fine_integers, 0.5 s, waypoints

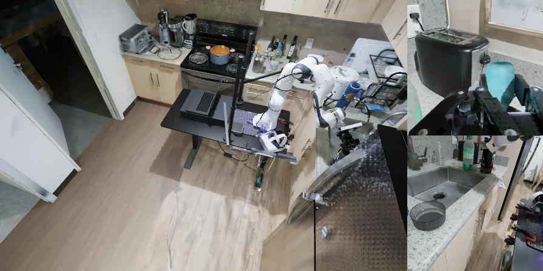R 545 -387 221, 55 -81 -18, -82 -57 1, 38. Camera -202 -1420 1326, -19 61 -77, 95 30 0
54519,-38663,22129,18077,-9465,14984,3755

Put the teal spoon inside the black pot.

54676,-38090,21157,18165,-9276,15272,0
